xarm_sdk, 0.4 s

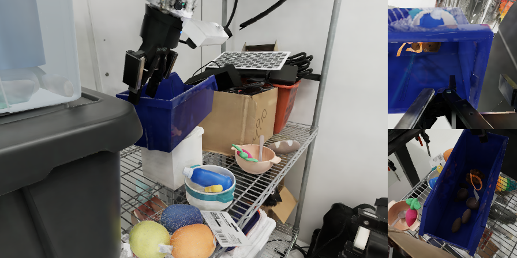R 748 79 274, 37 14 -92, -37 93 -1, 59. Camera 350 344 380, 65 -67 -36, -73 -69 -1
arm.set_servo_cartesian([747.6, 79.3, 274.1, -179.4, 23.3, -157.8])
arm.set_gripper_position(569)

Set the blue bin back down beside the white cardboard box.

arm.set_servo_cartesian([744.0, 75.2, 257.1, -177.7, 23.3, -157.7])
arm.set_gripper_position(571)
